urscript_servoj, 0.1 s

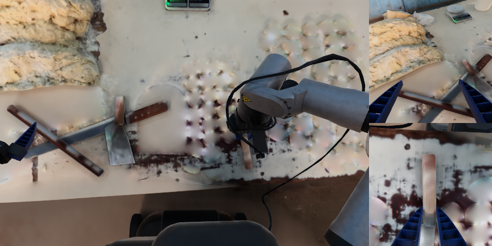R joints -96 -59 100 -96 69 -72 -45, 316 -185 22, -30 -2 -95, -9 100 0, 23. L joints 18 51 57 -124 -88 -76 -66, 344 414 218, 77 -30 -56, -37 -93 -2, 102. Camera 188 4 892, 20 -1 -98, -3 -100 0
servoj([-1.6793, -1.0253, 1.7432, -1.6730, 1.2113, -1.2518, -0.7781]) # right
rq_move(198) # right
servoj([0.3218, 0.8832, 0.9950, -2.1651, -1.5394, -1.3321, -1.1474]) # left
rq_move(0) # left

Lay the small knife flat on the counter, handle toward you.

servoj([-1.6757, -1.0243, 1.7448, -1.6721, 1.2141, -1.2479, -0.7796]) # right
rq_move(255) # right
